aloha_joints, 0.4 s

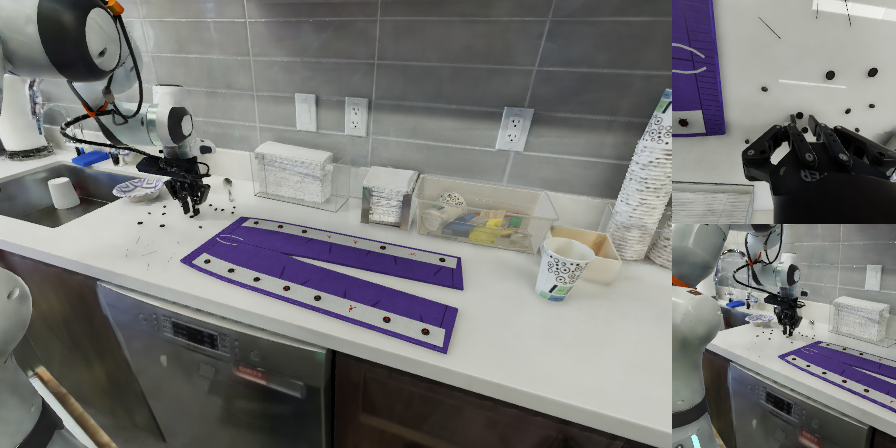R joints 23 33 12 -99 -6 132 20, 554 377 21, -1 3 -100, -29 96 3, 29. Camera 28 -467 481, 74 47 -49, 55 -84 1
[0.396, 0.574, 0.218, -1.734, -0.110, 2.312, 0.347, 0.33]

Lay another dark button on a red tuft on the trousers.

[0.426, 0.589, 0.196, -1.718, -0.144, 2.297, 0.398, 0.33]
